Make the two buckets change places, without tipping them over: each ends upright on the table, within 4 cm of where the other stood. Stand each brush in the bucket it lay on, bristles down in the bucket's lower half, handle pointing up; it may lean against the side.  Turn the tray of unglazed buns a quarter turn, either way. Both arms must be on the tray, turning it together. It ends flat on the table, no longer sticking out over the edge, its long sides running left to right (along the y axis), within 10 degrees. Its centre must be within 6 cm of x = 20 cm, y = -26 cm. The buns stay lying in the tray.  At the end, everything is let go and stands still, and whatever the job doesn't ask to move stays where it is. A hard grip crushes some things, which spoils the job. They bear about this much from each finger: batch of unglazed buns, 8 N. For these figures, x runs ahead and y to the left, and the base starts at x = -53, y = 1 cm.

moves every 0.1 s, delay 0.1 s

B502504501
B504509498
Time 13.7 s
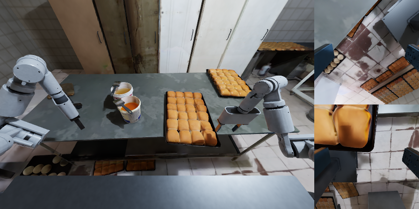C545 R604646338499600501600501501095e634607294 L393624338500600494574496432094e359587305 E500545

B507513496
B509516495
B509517495
B509517495
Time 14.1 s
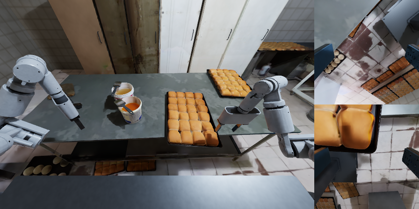C545 R605644337499600501600501501095e635605293 L393623337500600494574496432094e360586304 E500545

B509517495
B509517495
B509516494
B509516494
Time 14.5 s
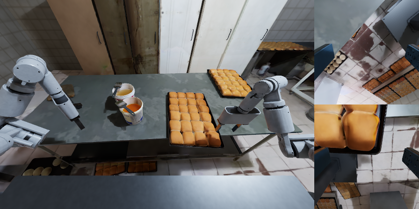C546 R604645337499600501600501502095e634606293 L392623335500600494574496433094e359586302 E500545

B509516494
B509517494
B509517495
B509517495
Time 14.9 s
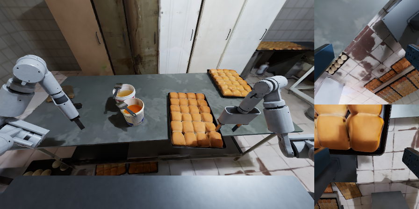C545 R605645339499600501600501502095e635606295 L393623338500600494574496433094e360587305 E500545

B509517495
B509517494
B509517494
B509517494
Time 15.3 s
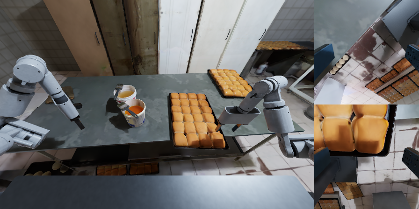C545 R605645338499600501600501503095e636606295 L394623335500600494574496433094e360587302 E500545

B509517494
B509516494
B509516495
B509516495
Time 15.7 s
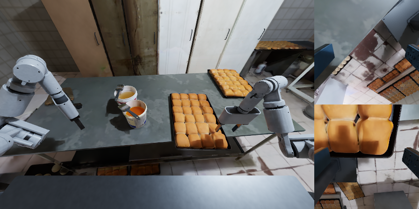C545 R603645337499600501600501502095e633606293 L392624336500600494574496433094e358587303 E500545

B509517494
B509517494
B510517494
B510517494
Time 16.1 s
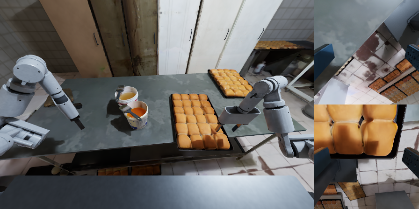C546 R603652333499600501600501500095e632613289 L392630336500600494573496431094e358594304 E500545

B509517495
B509517495
B509517494
B509517494
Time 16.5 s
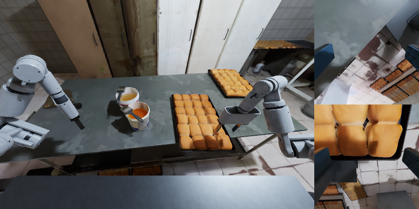C544 R597644338499600501600501501095e627604294 L386622338500600494574496432094e352585305 E500545

B509517494
B509516494
B509516495
B509516495
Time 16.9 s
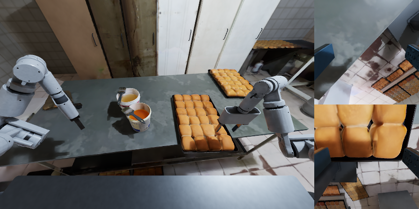C546 R604643331499600501600501501095e634604287 L393622332500600494573496432094e359585300 E500545

B509517495
B509517494
B509517494
B509517494
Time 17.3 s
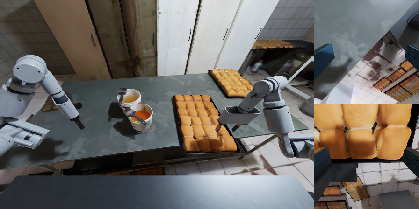C545 R608644341499600501600501501095e638605297 L396623341500600494574496432094e363586308 E500545

B509517494
B509517494
B509517494
B509517495
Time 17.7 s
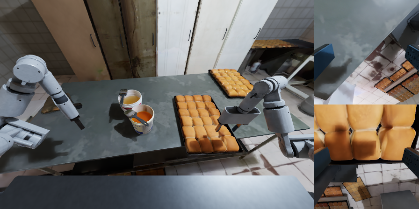C545 R603645336499600501600501501095e633606292 L392623337500600494573496432094e358586304 E500545

B509516495
B509516494
B509516494
B509517494
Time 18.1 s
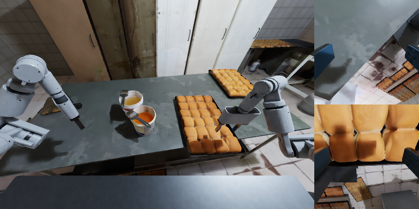C545 R600644334499600501600501502095e630605291 L389623333500600494574496433094e355586300 E500545

B509517495
B509517495
B507513496
B505508498
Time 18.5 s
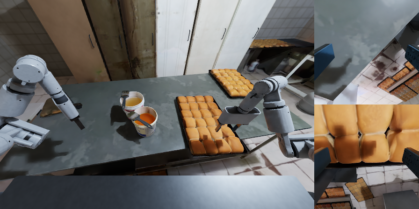C544 R609642340499600501600501500095e638603295 L397620341500600494573496432094e364584309 E500545

hold
hold
hold
hold
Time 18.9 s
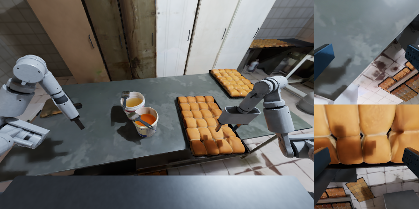C546 R604648336499600501600501503095e634610292 L393626333500600494574496433094e360590300 E500545

R492502500500497503500e497504499
R470505501501491511500e488513496
R444508501503484522500e477525492
R426506501506480530500e467534486
R420499500509480535500e461537481
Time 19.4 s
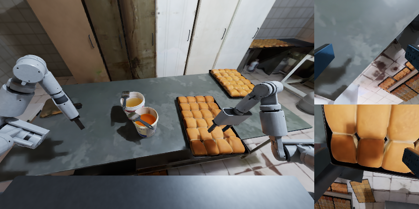C546 R588650336476597502595523521095e628617289 L393626333500600494574496433094e360590300 E500545

R426492501512484536500e459537476
R439487503514489534500e460533472
R456485504514494530500e465528472
R473487504512499523500e472520476
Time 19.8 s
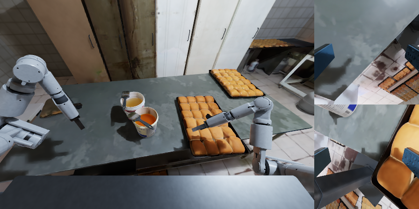C546 R559646337432572508566557548095e612630280 L393626333500600494574496433094e360590300 E500545

R487492503507501513500e483512485
R496497501503501505500e494504495
hold
hold
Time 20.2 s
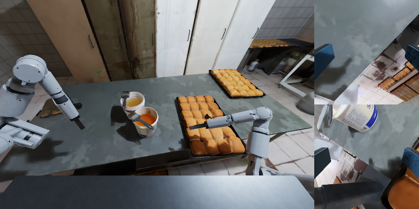C546 R554643338420559514556563553095e606635274 L393626333500600494574496433094e360590300 E500545

hold
hold
R497500501501499500500e500500501
R491501501503498501500e498501498
R483502502507496503500e494504492
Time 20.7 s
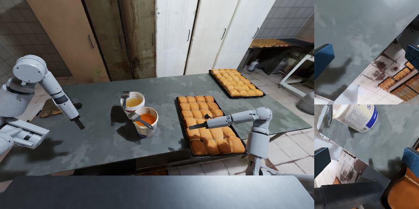C546 R553643338420558514555563555095e605636273 L393626333500600494574496433094e360590300 E500545

R474503502511495505500e491507488
R466502502513494506500e489508483
R460501501515494507500e488509480
R456499501518495508500e486510476
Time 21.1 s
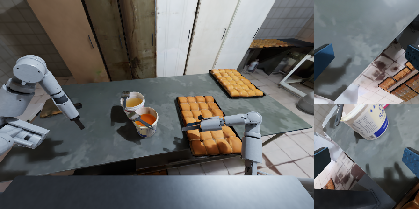C546 R541644340415549517546555570095e602639268 L393626333500600494574496433094e360590300 E500545

R453497499519496509500e484510473
R452495498519497510500e483509471
R453493498520499510500e483508470
R455491498519502510500e483506468
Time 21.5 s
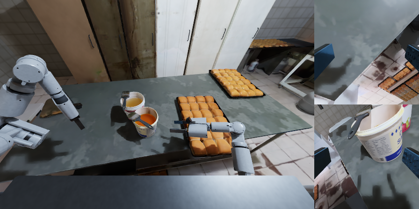C546 R521642339408531524535537586095e595642257 L393626333500600494574496433094e360590300 E500545

R458489497518504509500e483505467
R463489497517506508500e483503467
R468490498516508507500e483501468
R473491498513509505500e484500469
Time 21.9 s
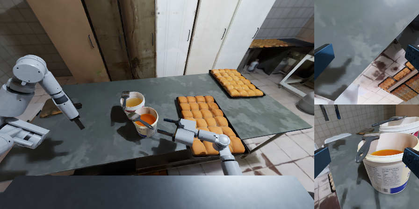C546 R504637339407511536538515591095e588644243 L393626333500600494574496433094e360590300 E500545

R478493498511510504500e485498471
R482495499509510503500e487497474
R486498499506509501500e488497477
R490499499505509500500e490497480
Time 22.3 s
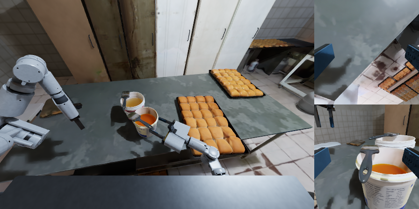C546 R495634338413500550550503587095e582643232 L393626333500600494574496433094e360590300 E500545

R492500498504507500500e492497483
R495501498502505500500e494497489
R498501500501503500500e497499493
Re499499498
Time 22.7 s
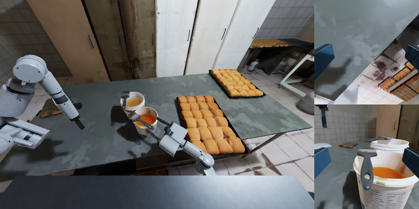C546 R493634338418497558558498582095e579642226 L393626333500600494574496433094e360590300 E500545

hold
hold
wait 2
L501501501500499500500e501501500
L502503505501496501500e504503501
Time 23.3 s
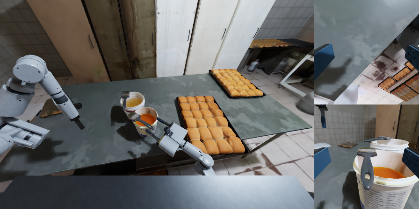C546 R493634338419497558558498581095e579642225 L393626333500600494575496433094e360590300 E500545

L505507509503492502500e508507502
L508510513504489502500e512510503
L510513517505485503500e516512503
L512514521507482503500e520515503
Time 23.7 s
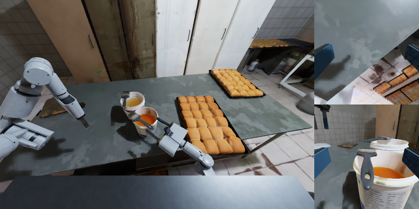C546 R493634338419497558558498581095e579642225 L395630337498600499583501445094e364593301 E500545

L514515523509480503500e523517503
L516515523510478503500e525518502
L518514524510477502500e528519501
L519513525512476501500e531519500
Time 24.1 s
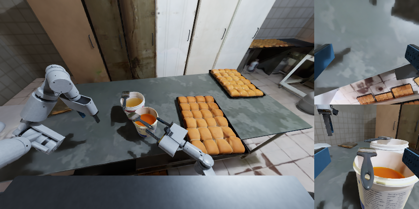C546 R493634338419497558558498581095e579642225 L401636347492599511596511475094e374600302 E500545

L520511524513474501500e532520498
L520509522514474500500e533519497
L520505521515474499500e533519495
L521502519515474497500e534517494
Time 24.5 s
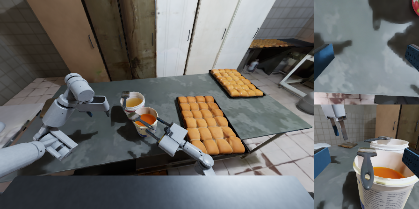C546 R493634338419497558558498581095e579642225 L409639358484595526598512517094e387608301 E500545

L520499517516475496500e534516493
L519497514516477496500e532515491
L518494511515478495500e531512491
L516492509514479495500e529510491
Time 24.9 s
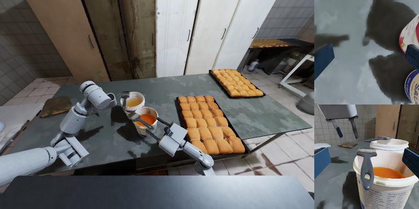C546 R493634338419497558558498581095e579642225 L417638365477589540585498553094e401615298 E500545

L514491507514481495500e526508491
L512490506513484495500e523507491
L510490504511487495500e520505492
L508492502509489496500e516504494
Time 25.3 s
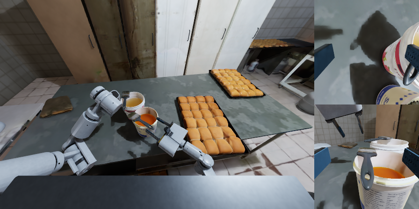C546 R493634338419497558558498581095e579642225 L422634367471581550566479572094e411618295 E500545

L506494501506492497500e512502496
L504496500503496498500e507501498
Le503500499
hold
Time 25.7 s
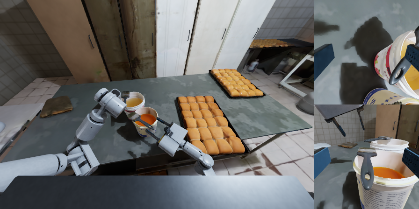C546 R493634338419497558558498581095e579642225 L424632368469579554558471576094e416619293 E500545

hold
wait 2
L498501503502501502500e498503498
L494502511507504507500e492510492
L491502518512509514500e484518485
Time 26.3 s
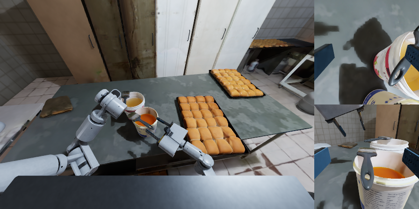C546 R493634338419497558558498581095e579642225 L423632369468576556560470574094e415621292 E500545

L495500521516514520500e478524478
L505497517518518524500e474527472
L519496509518523526500e473527467
L533497499516526526500e473525465
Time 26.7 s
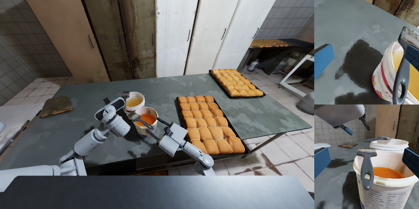C546 R493634338419497558558498581095e579642225 L424631377465549580583478551094e406630282 E500545

L541500489514524523500e476520468
L540502484511520517500e481514474
L527502487506513510500e488508484
L510501494502505504500e495503494
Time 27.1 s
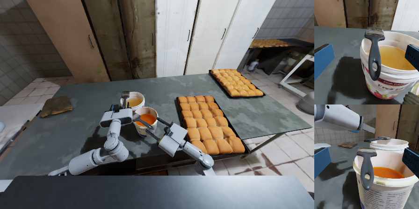C546 R493634338419497558558498581095e579642225 L440631373483524595598498519094e397638271 E500545

L502500499
hold
hold
hold
R500505500500500500460 L500504501500501500460
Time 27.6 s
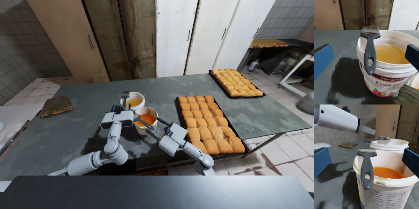C546 R493634338419497558558498581095e579642225 L441631372484523596599500516094e396638269 E500545

R501509500500500500460 L501508502500502500460
R501508501500500500460 L501507502500502500460e504508484
R499507501500500500472 L500507502500501500472e510510479
R498507501500501500485e506501503 L500508502499501500485
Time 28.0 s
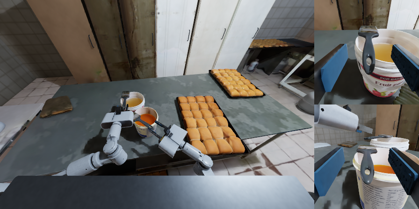C546 R492637338419497558558497581052e579642225 L442633373487523597599500514052e396640266 E500545

R498507501500500500494e507502503 L500507503500501500494
R499507501 L501506502e509506485
R499505502 L500505502e514507482
R498505501 L500506501
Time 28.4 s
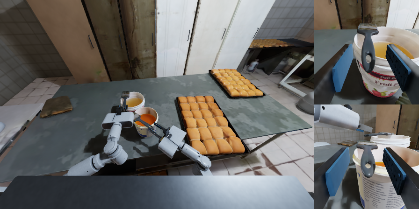C546 R492639341419497558558498581043e581641229 L442633377488522597599500512043e399640264 E500545

R498504501 L500505502
R498503501 L500504502
R499503501e506501503 L499504502e509503490
R499503501e507502503 L500503502e511504488
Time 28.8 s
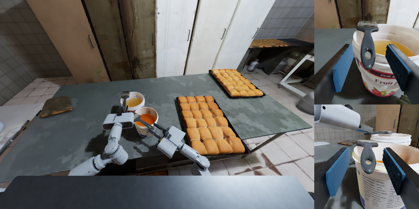C546 R492640341419497558558498581043e580640229 L442635378488522597599500513043e401641262 E500545

R499503501 L501503500
R499502501 L500502501
R499502501 L500503501
R499502500 L500502501
